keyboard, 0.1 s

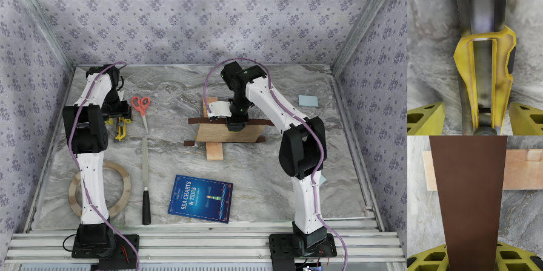R 98 845 522, -13 99 0, -5 0 100, 22. L -329 958 605, -1 100 -9, 99 2 12, 52. Camera 971, 0 87 49, 100 0 0

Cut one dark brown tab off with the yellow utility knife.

R> x22 L> d4 r14 s2 i1 q2
